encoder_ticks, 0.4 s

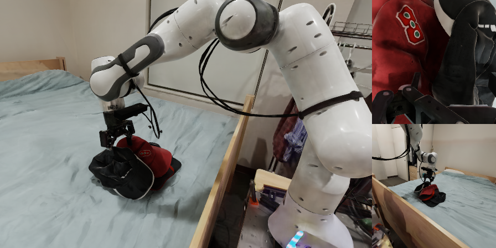R joints -5 39 7 -91 -3 117 5, 636 18 135, -22 3 -98, 3 100 2, 88. Camera 163 505 573, 36 -83 -42, -89 -44 10
1992,2490,2129,1008,2012,3384,2105,88

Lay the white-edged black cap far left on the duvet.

1991,2485,2127,981,2011,3419,2110,88
